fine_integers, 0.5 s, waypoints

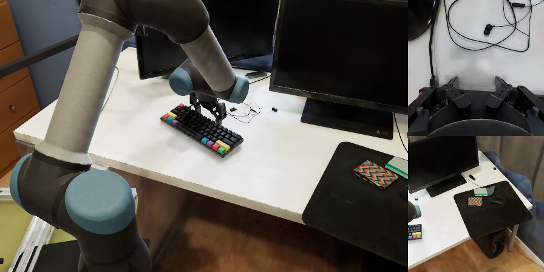R 625 -219 12, 12 -6 -99, -67 -74 -4, 85. Camera -502 -176 785, 80 -2 -60, -2 -100 0
62459,-21911,1153,29140,-11334,2067,8494

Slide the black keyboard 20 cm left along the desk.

59351,-17774,1310,30038,-8153,2148,8493
